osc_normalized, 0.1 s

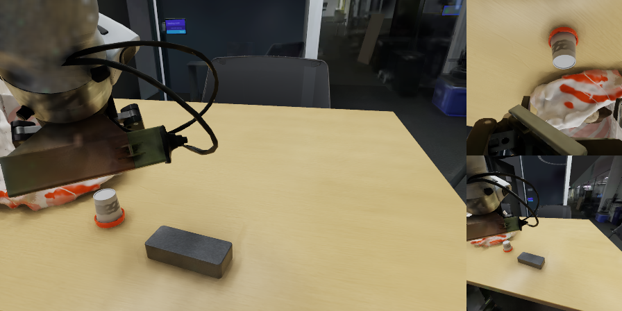R 373 92 148, 34 54 -77, -86 51 -2, 88. Camera 172 -317 352, 71 54 -45, 60 -80 -2

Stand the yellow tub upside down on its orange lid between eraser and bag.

[0.005, 0.000, -0.001, 0.000, 0.000, 0.000, -0.99]
